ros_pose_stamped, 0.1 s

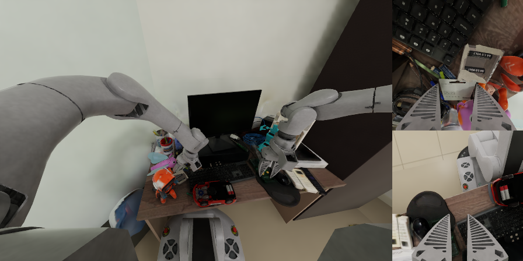R 230 -329 148, 0 0 -100, 20 98 0, 39. L 373 136 33, 26 37 -89, -71 70 8, 83. Base. Camera -117 25 645, 84 0 -54, -1 -100 -1
right_pose: {position: {x: 0.2302, y: -0.3294, z: 0.1484}, orientation: {x: -0.100, y: -0.995, z: 0.001, w: 0.001}}
right_gripper: {position: 0.0386}
left_pose: {position: {x: 0.3734, y: 0.1359, z: 0.0330}, orientation: {x: -0.366, y: 0.901, z: 0.125, w: 0.195}}
left_gripper: {position: 0.0835}
base: {forward: 0.0000, left: 0.0000, turn_left: 0.000}

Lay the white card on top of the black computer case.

right_pose: {position: {x: 0.2304, y: -0.3295, z: 0.1485}, orientation: {x: -0.100, y: -0.995, z: 0.001, w: 0.001}}
right_gripper: {position: 0.0400}
left_pose: {position: {x: 0.3742, y: 0.1356, z: 0.0323}, orientation: {x: -0.364, y: 0.902, z: 0.125, w: 0.195}}
left_gripper: {position: 0.0792}
